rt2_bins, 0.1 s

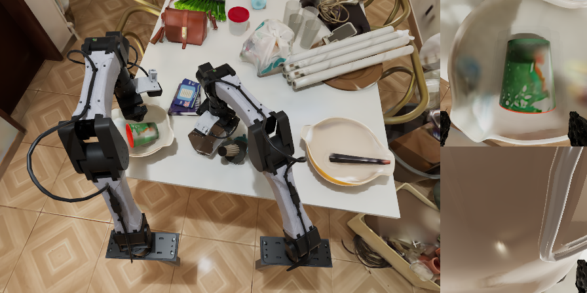R 407 21 62, 0 1 -100, 55 84 1, 93. L 388 283 177, 6 0 -100, -88 -47 -5, 90. Camera -91 6 858, 46 0 -89, 4 -100 1

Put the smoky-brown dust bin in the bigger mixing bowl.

0 128 128 127 128 128 128 0 128 128 131 128 127 128 9
